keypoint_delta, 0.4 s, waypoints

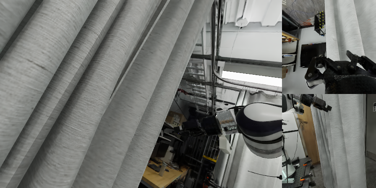R 162 -39 627, -66 55 51, -62 -2 -79, 88. Camera 474, -9 -20 97, 91 -41 0

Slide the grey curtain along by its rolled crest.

R504507499504505498505509497
